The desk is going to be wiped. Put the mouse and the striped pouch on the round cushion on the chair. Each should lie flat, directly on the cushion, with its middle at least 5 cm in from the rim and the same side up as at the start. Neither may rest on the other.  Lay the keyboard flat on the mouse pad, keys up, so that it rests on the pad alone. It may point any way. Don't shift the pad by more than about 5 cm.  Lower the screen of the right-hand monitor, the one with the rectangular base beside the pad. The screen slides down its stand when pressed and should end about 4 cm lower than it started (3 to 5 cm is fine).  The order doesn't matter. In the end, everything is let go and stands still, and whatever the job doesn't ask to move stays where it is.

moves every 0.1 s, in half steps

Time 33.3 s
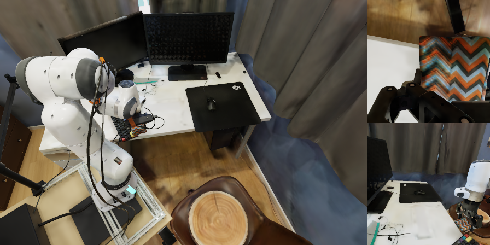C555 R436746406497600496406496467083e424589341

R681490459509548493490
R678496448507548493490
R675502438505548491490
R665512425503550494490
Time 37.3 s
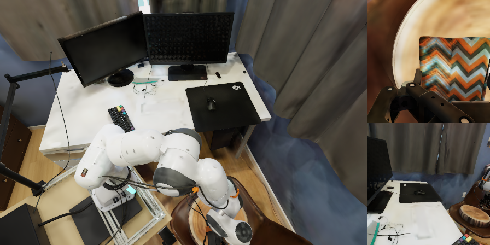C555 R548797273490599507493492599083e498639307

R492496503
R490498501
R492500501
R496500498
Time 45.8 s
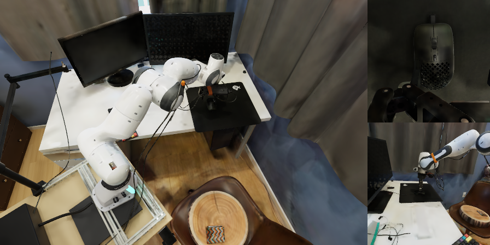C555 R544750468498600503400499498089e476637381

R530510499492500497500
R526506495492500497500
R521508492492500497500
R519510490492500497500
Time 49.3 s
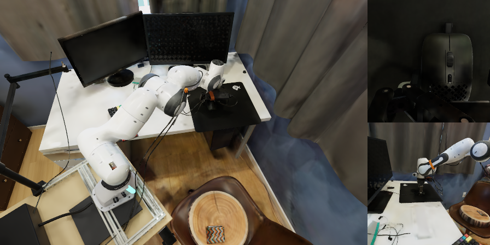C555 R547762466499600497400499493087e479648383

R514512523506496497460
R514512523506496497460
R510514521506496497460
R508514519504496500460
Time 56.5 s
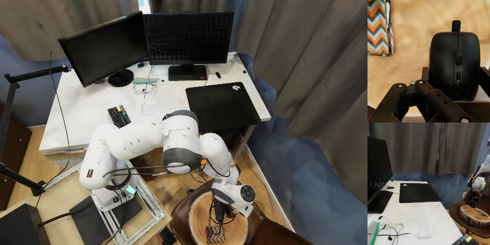C555 R558795307490599507493492599067e499637323

hold
hold
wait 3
R498514498
R496528498
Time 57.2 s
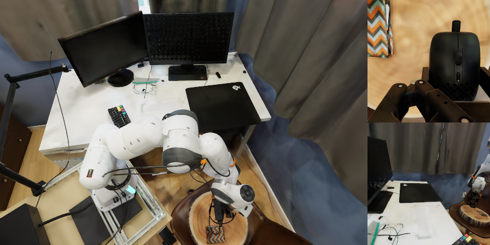C555 R557796308489599507493492599067e499637323

R492556499
R492582499
R496590498
R506590495
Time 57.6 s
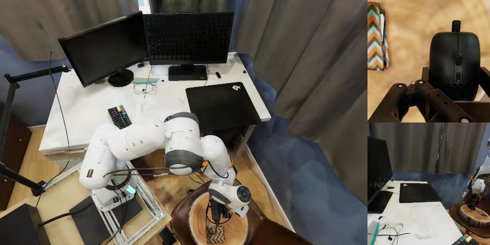C555 R553802308487599507493492599067e501641323

R516578494
R519566494501498494490
R523548494501500494490
R523534494501500494490
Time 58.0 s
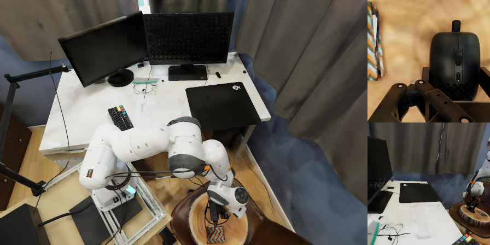C555 R552809309486599507493492599067e503647323

R523526494501498494521
R522522496501498494521
R520522496501498494521
R517522494501498494514
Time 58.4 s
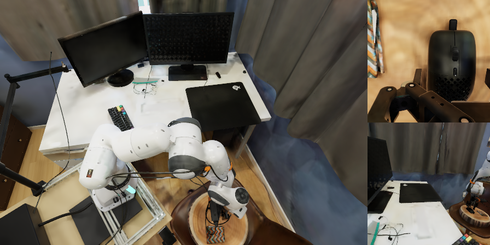C555 R553809308487599507493492599086e503648323

R514522495
R508518495
R506512497
R504504500
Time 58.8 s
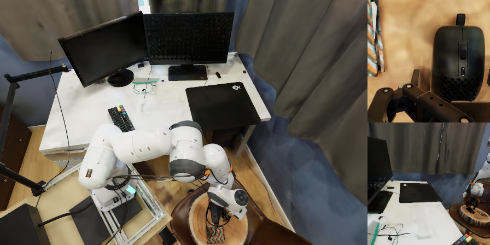C555 R555812308489599507492492599088e503650321

hold
R500494502
R498494502
R496496500
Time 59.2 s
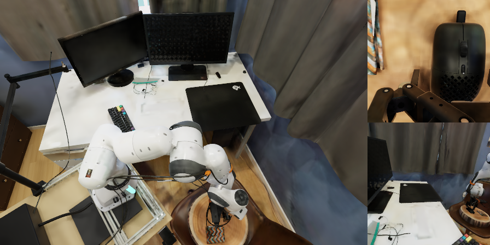C555 R555812308489599507492492599088e503651321

R496496500
R496496500
R496496500
R496496500
R496496500
R496496500
R496496500
R496496500
R496496500
R498496500
R498496500
hold
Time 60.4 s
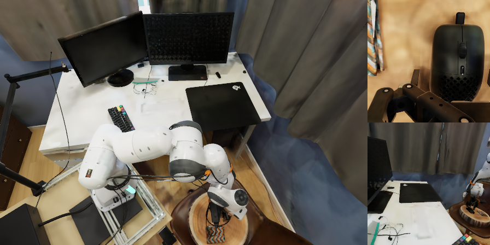C555 R555812308489599507492492599088e503650321

hold
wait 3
R504488498
R504474496
R508438495
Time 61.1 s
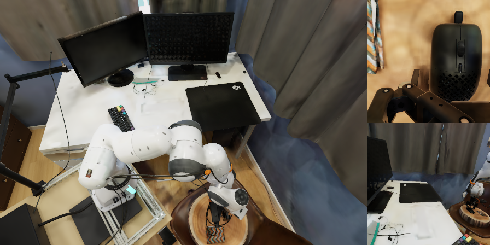C555 R555810308490599507492492599088e503648321

R507406493
R496378502500492502500
R480362516500484504500
R445366550500464504500
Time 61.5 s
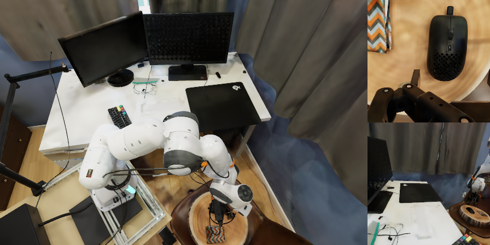C555 R558795309493599507487492599088e499636323

R417378577500448504500
R392394602500432502500
R381404615500424500500
R382408619500420496500
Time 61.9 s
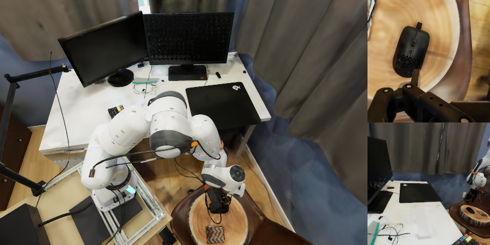C555 R545780325491599505456491589088e489620330

R383408617499418494500
R387406614499418494500
R391406612499416492500
R395406611499416492500
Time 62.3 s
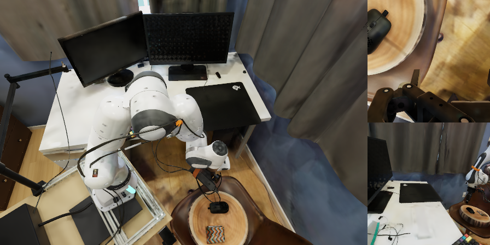C555 R528769344491600502423492563088e475607336

R397406611501418492500
R399406611501418490500
R401408611501418490500
R394412607501416490500
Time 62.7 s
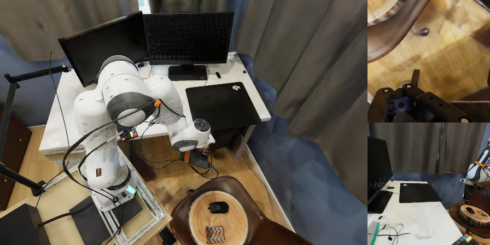C555 R512757363494600501404494526088e458596339

R390418604501414490500
R381428597499412492500
R372434589499412494500
R364444582497412494500
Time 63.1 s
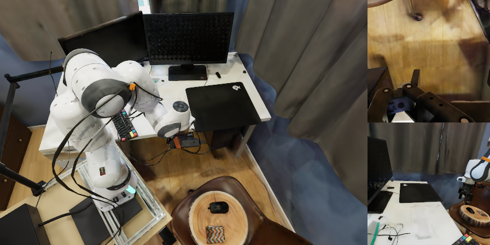C555 R493748380498600501402498480088e441591339

R357452579498412496500
R351462572498412498500
R346472566500414498500
R343482560500416498500
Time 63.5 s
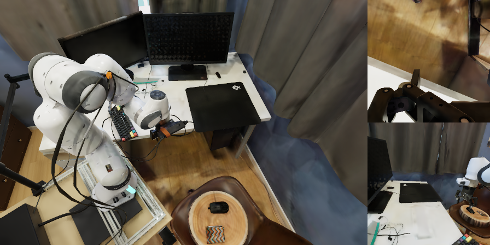C555 R469744391500600500421500439088e426588337

R341488557500416500500
R339494555500416500500
R339496557500416500500
R337500561500416500500
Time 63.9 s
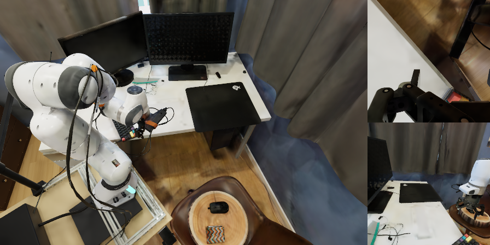C555 R444744398500600500455500411088e419588334

R336500563500418500500
R332502568500418502500
R329506574500418502500
R325510578500416504500
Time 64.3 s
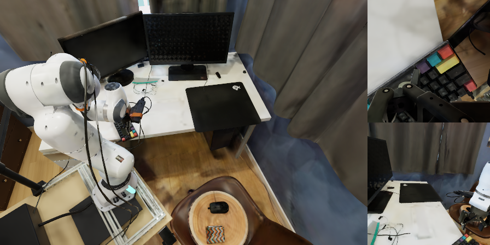C555 R420744404502600500496501400088e416588335

R323514578498418504500
R333516575499426506500
R345516572497434506500
R366516562497448508500
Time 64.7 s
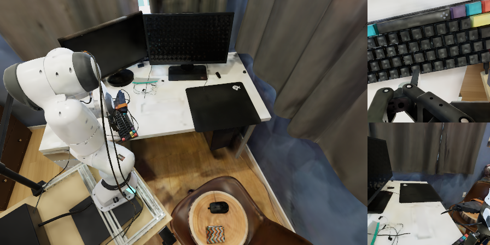C555 R398745412503600502536501407088e418590343

R385514556495458507500
R414510545495470507500
R435508537496480504500
R459504530496490502500
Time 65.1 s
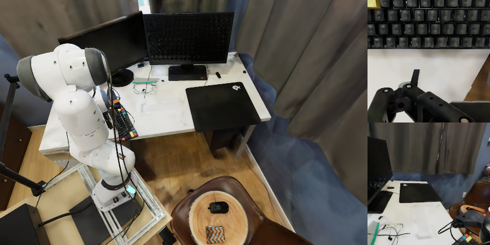C555 R387747416500600502551502414088e420592351

R474502525496494500500
R482500522
R486500522
R488500521
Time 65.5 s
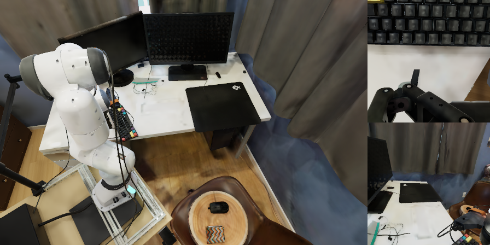C555 R385747416499600501552501415088e421592353

R488500521
R490500519
R491500513
R497502506
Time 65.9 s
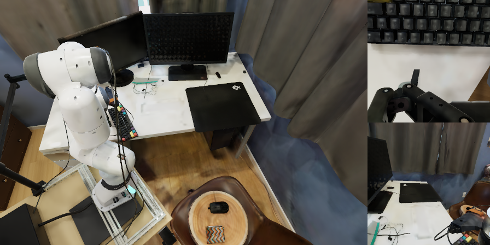C555 R384747419500600500553500415088e422593355

hold
hold
R506500499
R506498499
R504498500
